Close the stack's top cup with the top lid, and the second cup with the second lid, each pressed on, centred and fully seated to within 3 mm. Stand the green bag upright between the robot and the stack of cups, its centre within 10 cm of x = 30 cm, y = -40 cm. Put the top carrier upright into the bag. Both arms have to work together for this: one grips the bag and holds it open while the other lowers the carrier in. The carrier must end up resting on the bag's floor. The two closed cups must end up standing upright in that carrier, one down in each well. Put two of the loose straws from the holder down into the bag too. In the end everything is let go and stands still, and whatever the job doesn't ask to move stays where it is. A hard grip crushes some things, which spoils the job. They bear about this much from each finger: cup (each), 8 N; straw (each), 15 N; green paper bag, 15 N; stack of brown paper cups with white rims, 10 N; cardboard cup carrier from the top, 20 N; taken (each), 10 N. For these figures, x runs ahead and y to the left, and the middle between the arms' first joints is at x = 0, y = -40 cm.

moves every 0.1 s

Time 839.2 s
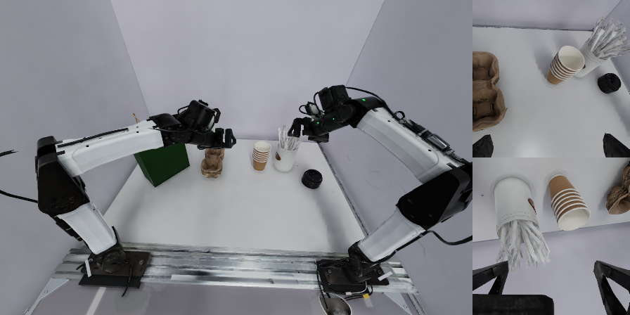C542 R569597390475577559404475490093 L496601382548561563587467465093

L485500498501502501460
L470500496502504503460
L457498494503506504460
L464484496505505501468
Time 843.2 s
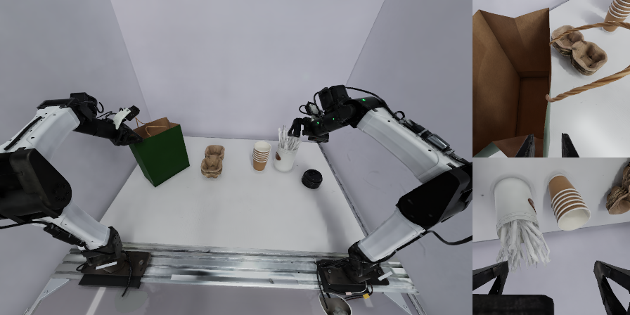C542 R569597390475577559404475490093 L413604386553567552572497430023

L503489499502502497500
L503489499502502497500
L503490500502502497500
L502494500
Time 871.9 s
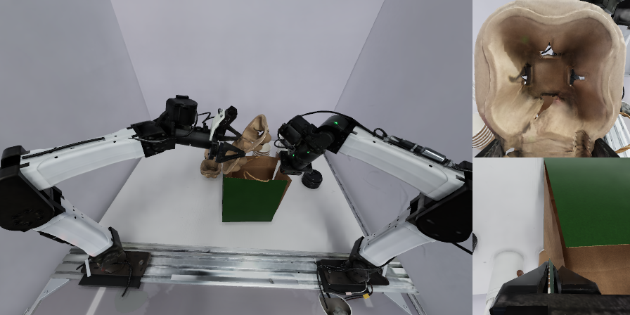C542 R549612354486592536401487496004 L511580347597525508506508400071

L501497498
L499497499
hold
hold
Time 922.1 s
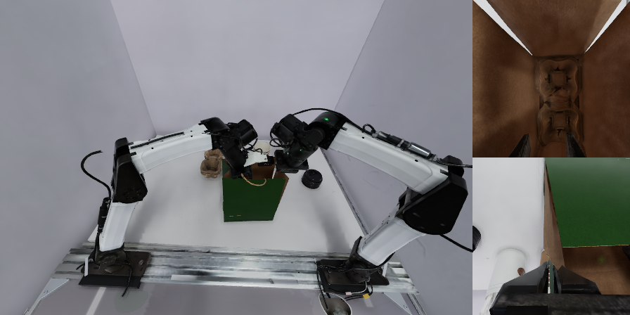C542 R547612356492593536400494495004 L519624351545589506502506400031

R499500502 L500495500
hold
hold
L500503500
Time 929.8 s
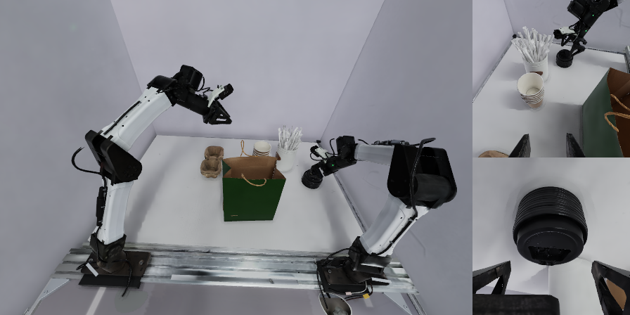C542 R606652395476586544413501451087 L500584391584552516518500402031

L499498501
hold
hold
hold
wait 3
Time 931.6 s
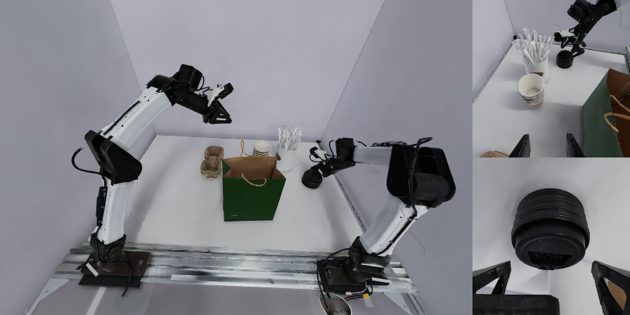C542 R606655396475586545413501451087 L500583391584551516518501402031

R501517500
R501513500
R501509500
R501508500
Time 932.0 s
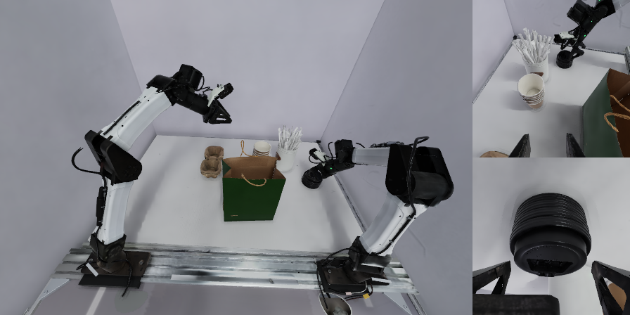C542 R606657396475586545413501451087 L500583391584551516518501402031

R501508500
R501508499
R501507499
R501505499
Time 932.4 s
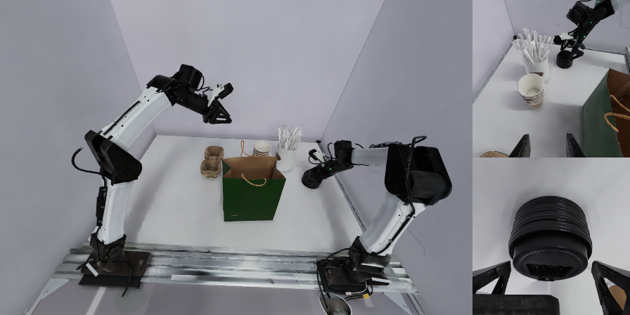C542 R606658396475586545413501451087 L500583391584551516518501402031

R501502500
hold
hold
hold
R501500500500500500487
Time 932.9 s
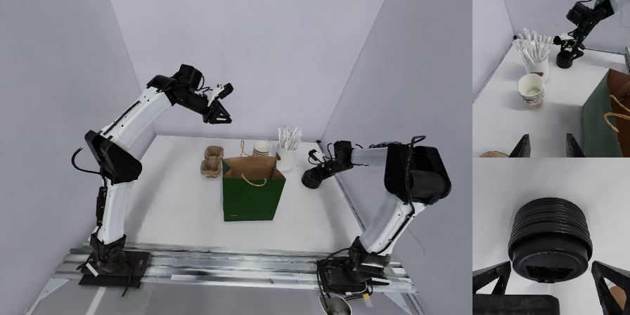C542 R606659396475586544413500451086 L500583391584551516518501402031

R501500500500500500487
R501500500500500500491
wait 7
R500490501
R500481502
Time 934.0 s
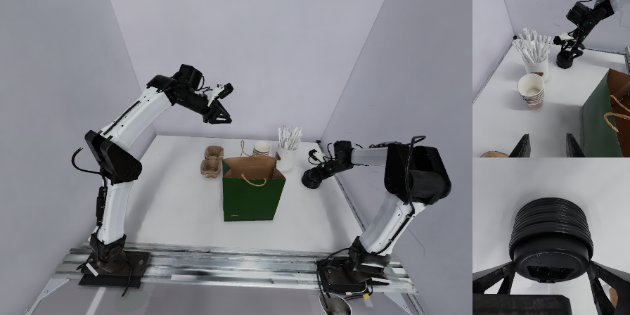C542 R606659396475586544413500451077 L500583391584551516518501402031

R498470502
R496460503
R485449496
R473442487
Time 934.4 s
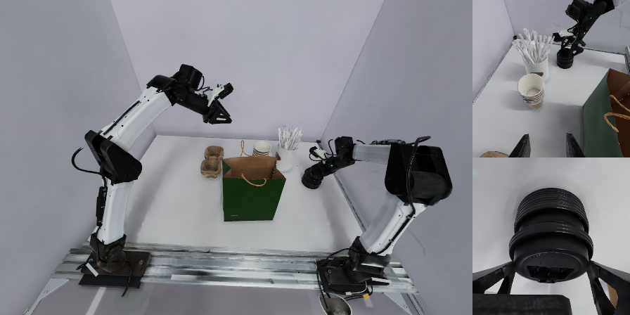C542 R606655396475587542413499451077 L500583391584551516518501402031

R460437479503499499500
R454435476503499500500
R456438474
R460442473500502500500
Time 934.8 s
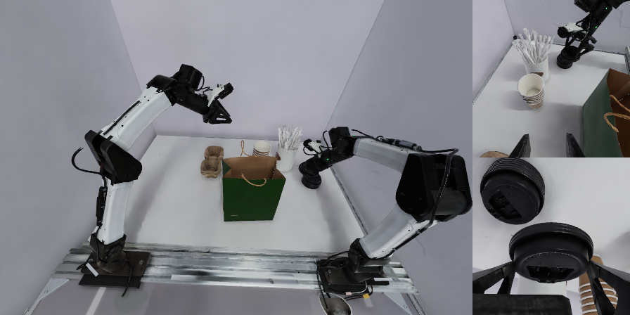C542 R591637389474586544416501446077 L500583391584551516518501402031

R460445474500502500500
R458446476
R459453484
R460459492500504500500
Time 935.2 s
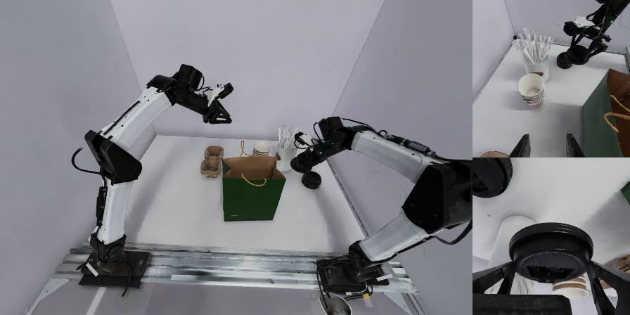C542 R576625384472586543417501444077 L500583391584551516518501402031

R468467498500504501500
R470475507499505500500
R469485514498505500500
R471489516498504499500
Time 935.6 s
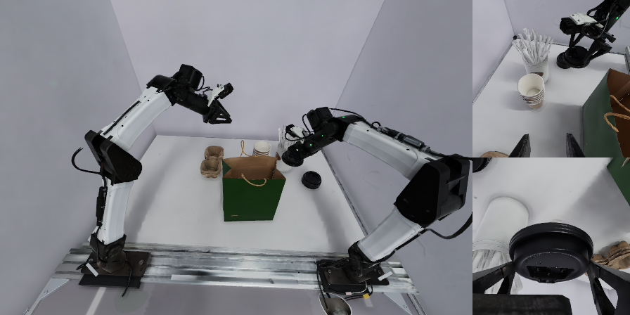C542 R565618387472586543417501444077 L500583391584551516518501402031

R469490520499504500500
R470490523500504500500
R474488523501504500500
R472490524501503500500
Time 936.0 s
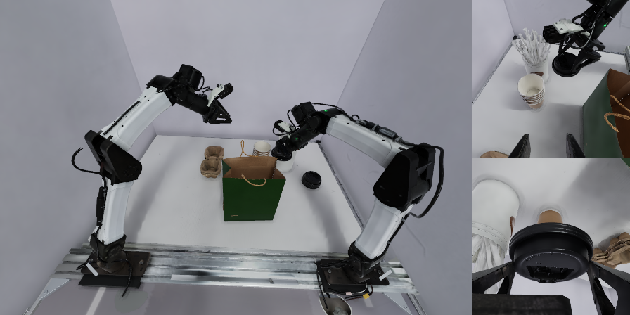C542 R556618394473587542416501445077 L500583391584551516518501402031

R471491524
R473490522
R471491523
R471493523
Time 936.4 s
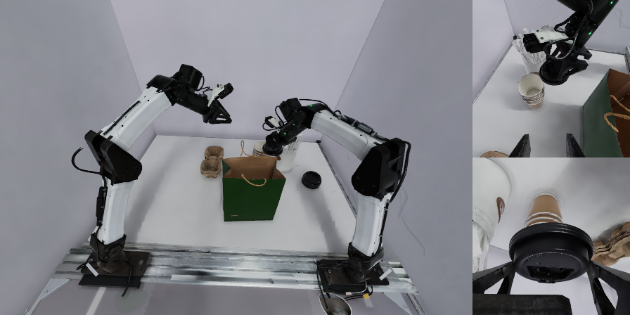C542 R547618403473586543416501445077 L500583391584551516518501402031

R476491520
R481498521
R489504517
R494501514
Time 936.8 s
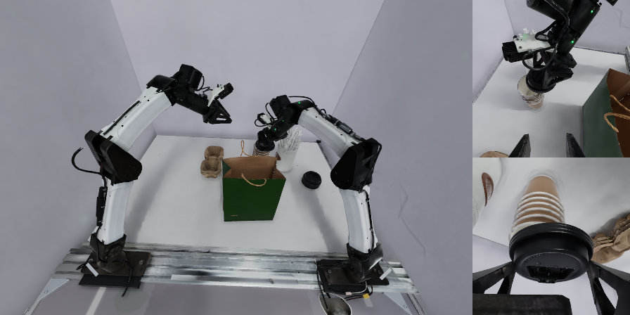C542 R540620411473586543416501445077 L500583391584551516518501402031

R498503513
R501502511
R502499512
R502496510
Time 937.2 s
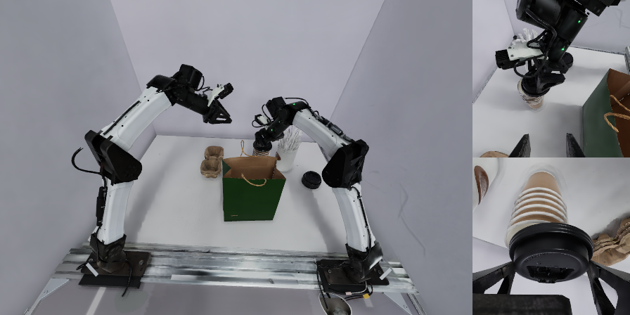C542 R538624414473587542416500445077 L500583391584551516518501402031

R503497508
R504496508
R504495510
R504496510
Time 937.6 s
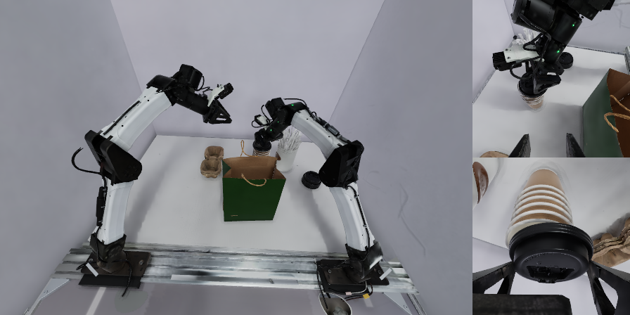C542 R538625416474587542416500446077 L500583391584551516518501402031

R504497509
R503497508
R502495506
R502493503
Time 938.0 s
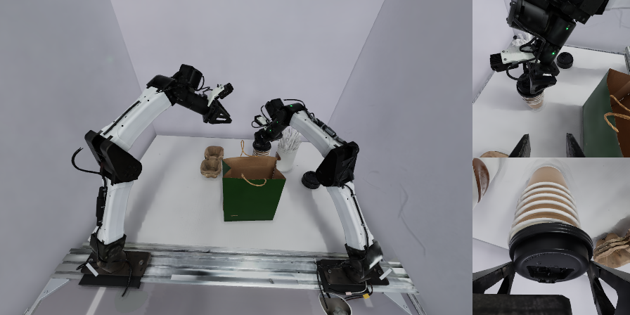C542 R539627419474587542415500447077 L500583391584551516518501402031

R502492501
R502490501
R502490501
R502490501
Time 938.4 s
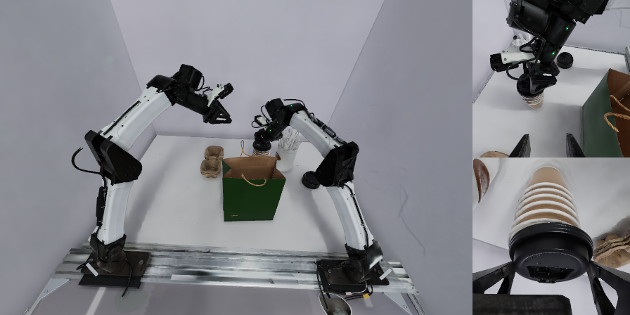C542 R539627419474587542415500447077 L500583391584551516518501402031

R502492501
R502495500
R502497500
R501497499
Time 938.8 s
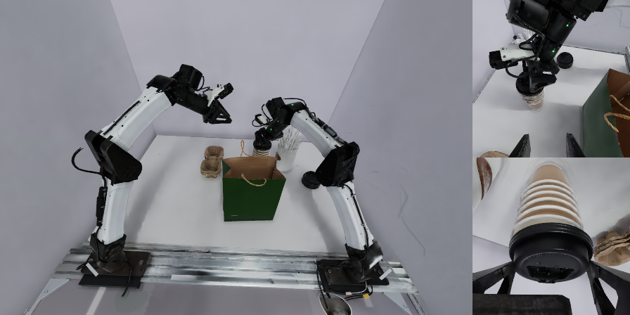C542 R539626419474587543415501447077 L500583391584551516518501402031

R500497499
R500497499
R500497500
R500497500
R500497500
R500497500
R500497500
R500497500
R500497500
R500497500
R500497500
R500497500
R500497500
R500497500
R500497500
R501501502
R502504503
R502507503
R502510502
R501509502
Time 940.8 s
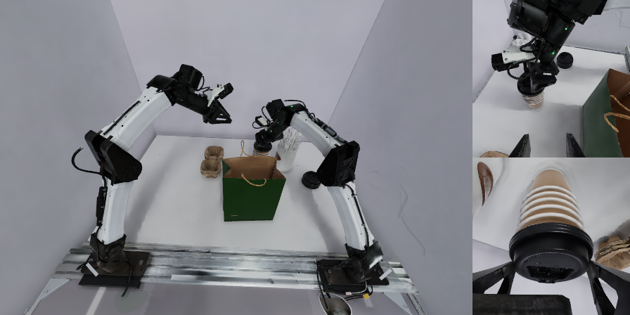C542 R540628419475587542415501447077 L500583391584551516518501402031

R499506503
R500508502
R500510502
R500509500
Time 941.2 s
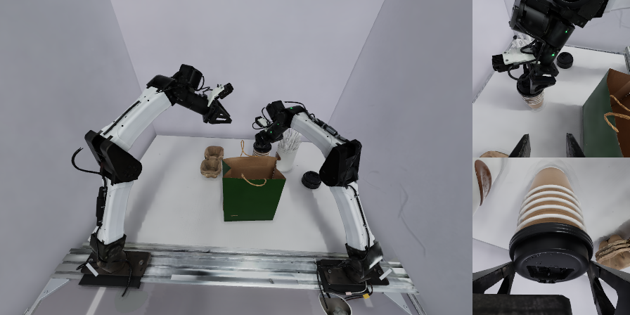C542 R540629419474586543415501447077 L500583391584551516518501402031

R500507500
R500508500
R501508500
R501508499
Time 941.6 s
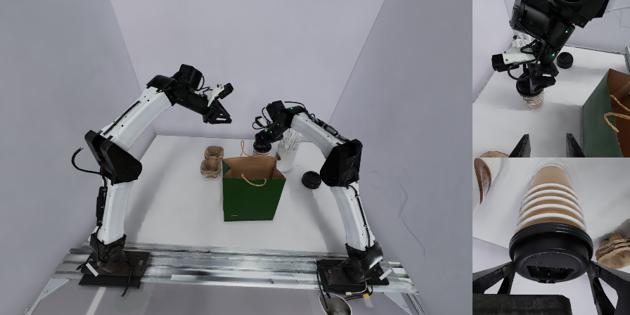C542 R540629420474586544415501447077 L500583391584551516518501402031

R501508499
R501507499
R501507498
R501507498
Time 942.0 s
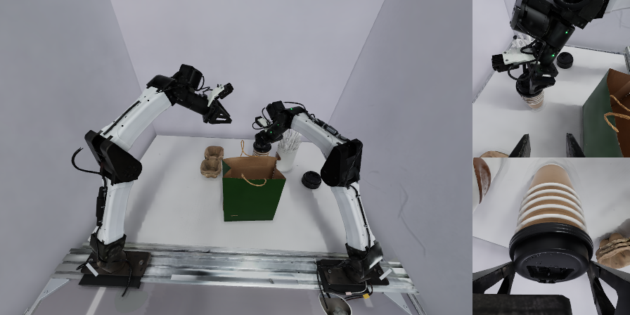C542 R539629420473585545415501447077 L500583391584551516518501402031

R501506498
R501506498
R501506498
R501506498
R501506498
R501505498
R501505498
R501505498
R501505498
R501505499
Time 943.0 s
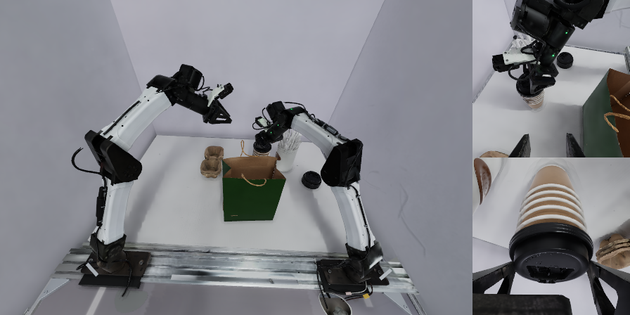C542 R540629420474586544415501447077 L500583391584551516518501402031

R501505499
R500504499
R500504500
R499503500
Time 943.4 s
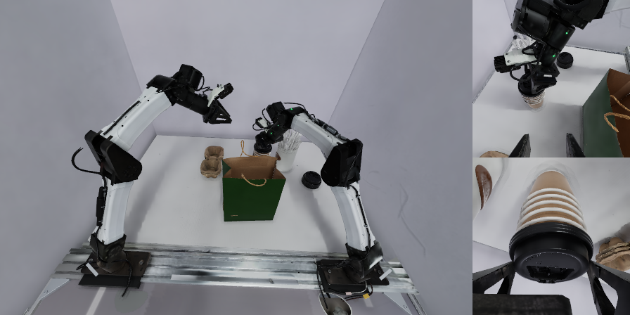C542 R540630419474587543415501447077 L500583391584551516518501402031

R498501503
R498501503
R498500503
R498496503
R499493502
R499489502
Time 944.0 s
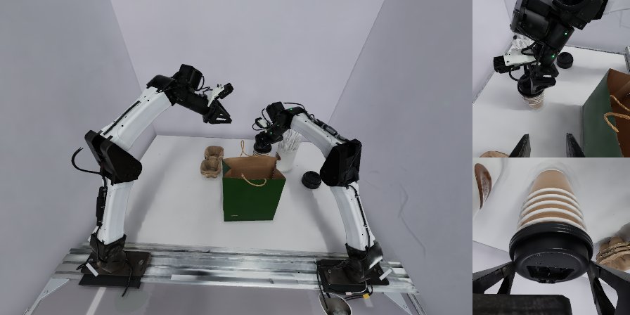C542 R540630419474587543415501447077 L500583391584551516518501402031

R499485501
R499485501
R500486500
R500486500503500501500
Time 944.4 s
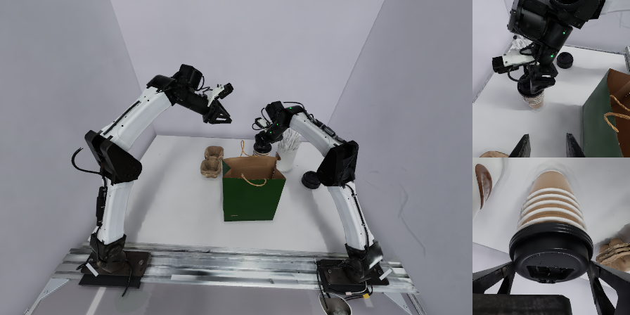C542 R540630419475588541415501447077 L500583391584551516518501402031

R499486500503500501500
R499486500503500501500
R499486500503500502500
R499486500503500502500
R499487500503500502500
R499487500503500501500
R499487500503500501500
R500487500503500501500
R500488501503500501500
R501489501503500501500
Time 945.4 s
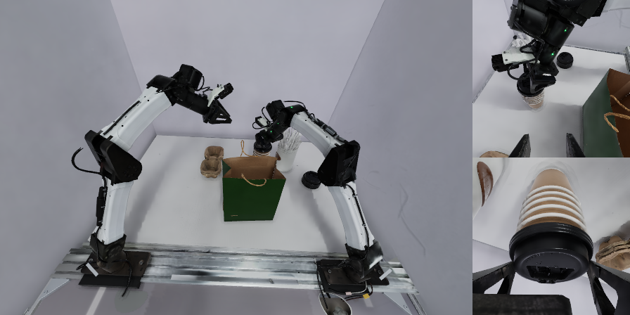C542 R540628419474587542415501447077 L500583391584551516518501402031

R500493501
hold
R499505502
R499507502
